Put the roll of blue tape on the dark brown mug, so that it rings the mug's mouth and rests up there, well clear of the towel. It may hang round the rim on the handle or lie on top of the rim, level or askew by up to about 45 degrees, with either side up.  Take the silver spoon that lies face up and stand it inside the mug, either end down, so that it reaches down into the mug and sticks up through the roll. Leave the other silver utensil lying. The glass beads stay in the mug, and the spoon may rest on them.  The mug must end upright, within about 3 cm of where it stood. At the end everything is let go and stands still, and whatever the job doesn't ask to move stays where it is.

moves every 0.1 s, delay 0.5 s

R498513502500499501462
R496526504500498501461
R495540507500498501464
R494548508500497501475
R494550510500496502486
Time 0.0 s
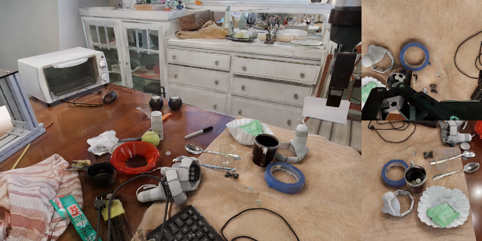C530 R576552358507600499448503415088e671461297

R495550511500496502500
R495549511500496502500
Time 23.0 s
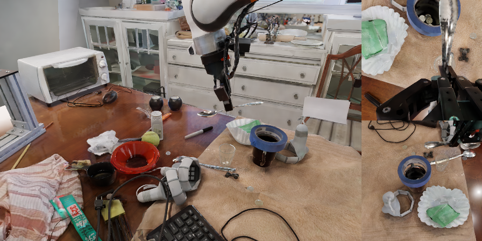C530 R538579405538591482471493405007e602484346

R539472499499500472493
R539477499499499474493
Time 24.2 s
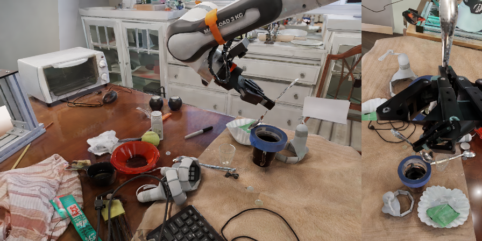C530 R564574397582547469467494406007e589503351

R517479503504499491493
R515479504505498492493
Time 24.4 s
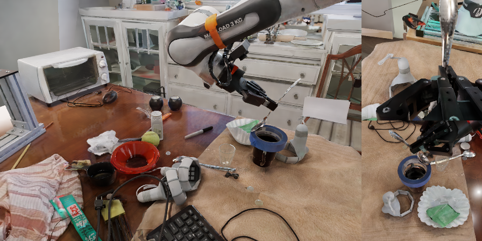C530 R565574396584544469468494406007e589503351

R512479505505498493493
R509478505506498495493
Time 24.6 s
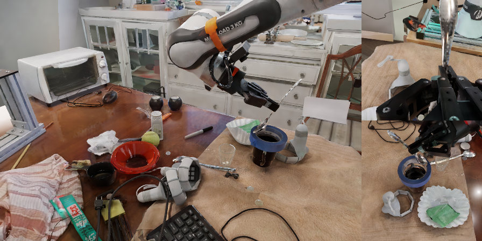C530 R566574396585543469468494406007e589503351

R507477505506498495493
R507476506506498496493
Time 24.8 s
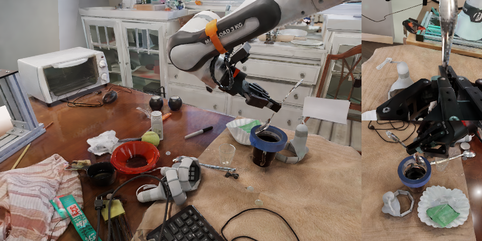C530 R568575395585541468467494406007e589503351

R507476506506499496493
R505478504505499497493
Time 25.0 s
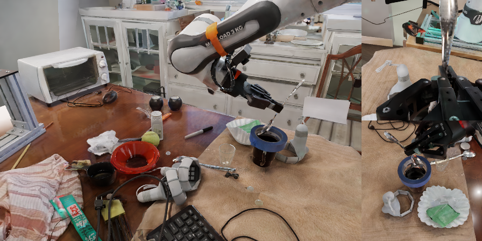C530 R569575395586539468467494406007e589503351

R503483502503500499493
R502490500
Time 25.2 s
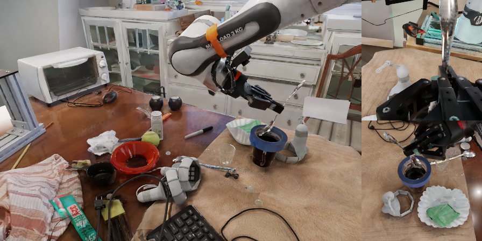C530 R569575395586539468468494406007e589503351

R502496500
R502501499
